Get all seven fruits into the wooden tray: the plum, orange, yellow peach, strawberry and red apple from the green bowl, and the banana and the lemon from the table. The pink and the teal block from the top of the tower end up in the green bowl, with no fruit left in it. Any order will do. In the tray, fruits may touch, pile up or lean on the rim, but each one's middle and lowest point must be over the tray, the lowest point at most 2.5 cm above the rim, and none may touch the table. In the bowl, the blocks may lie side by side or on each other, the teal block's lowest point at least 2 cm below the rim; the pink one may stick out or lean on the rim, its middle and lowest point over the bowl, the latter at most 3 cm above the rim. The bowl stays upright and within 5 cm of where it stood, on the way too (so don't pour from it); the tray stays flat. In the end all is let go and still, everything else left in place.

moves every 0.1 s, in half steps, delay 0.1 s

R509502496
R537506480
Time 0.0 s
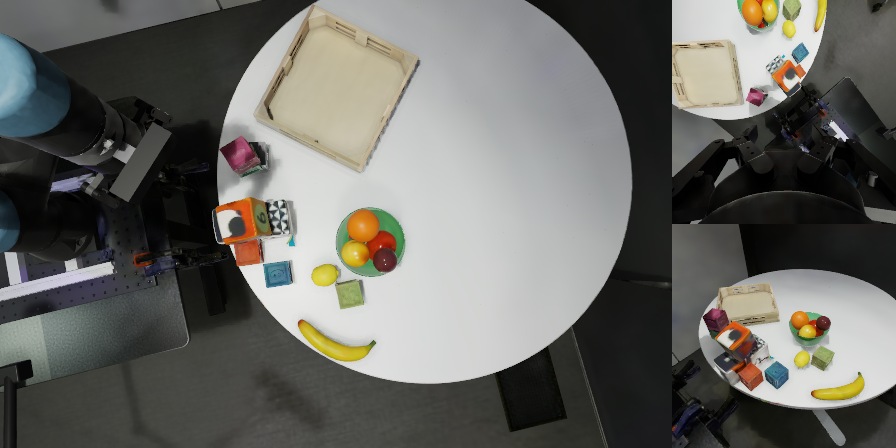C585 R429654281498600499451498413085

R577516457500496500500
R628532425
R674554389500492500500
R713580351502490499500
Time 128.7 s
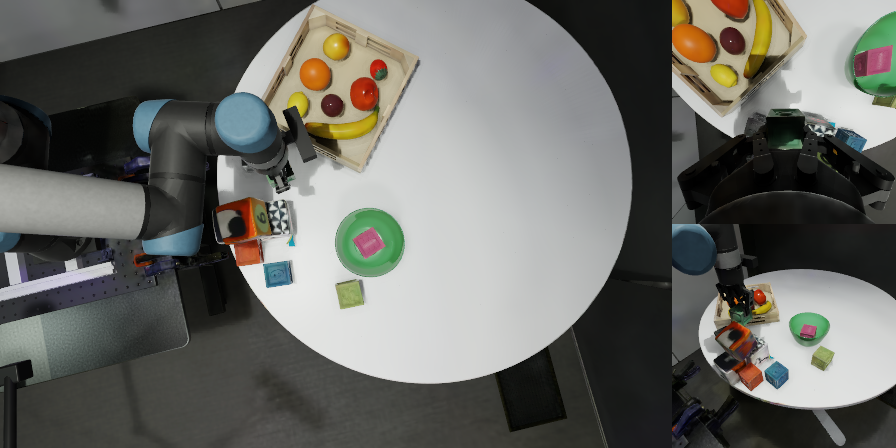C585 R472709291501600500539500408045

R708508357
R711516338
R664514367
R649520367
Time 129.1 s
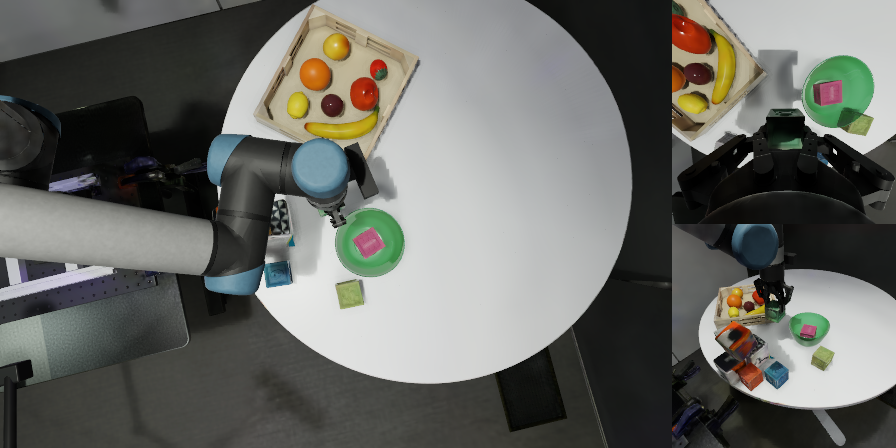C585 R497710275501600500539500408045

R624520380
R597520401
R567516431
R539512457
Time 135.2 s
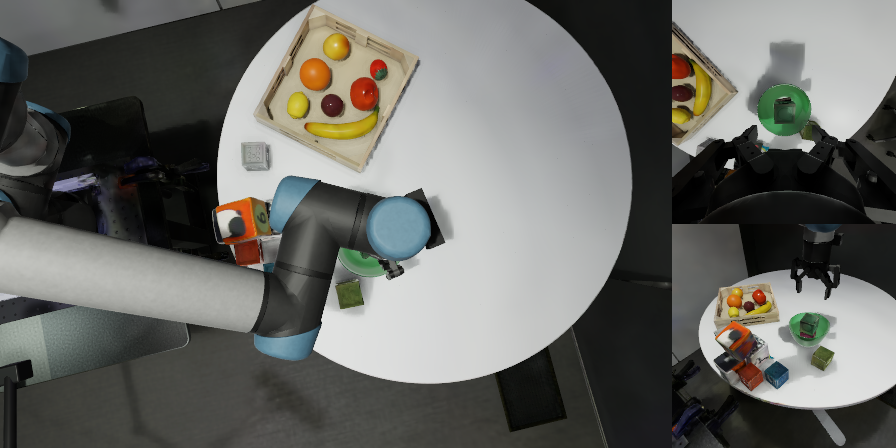C585 R517696256500600500538500408085

hold
hold
hold
hold
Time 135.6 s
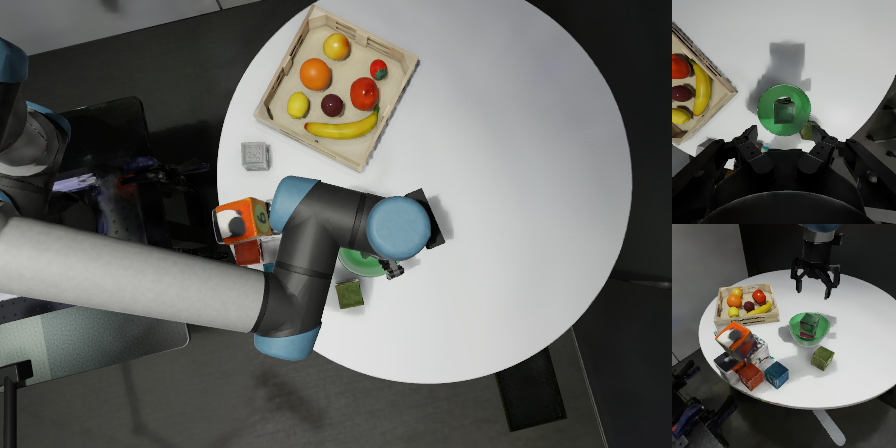C585 R517696256500600500539500408085

hold
hold
hold
hold
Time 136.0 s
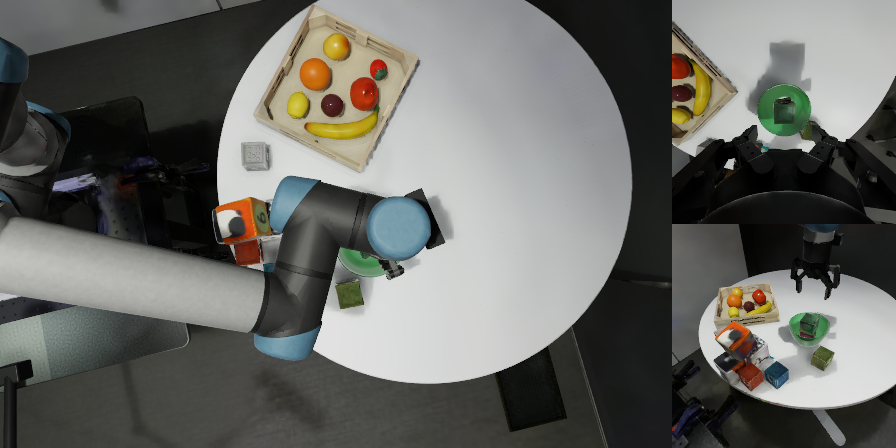C585 R517696256500600500539500408085

done
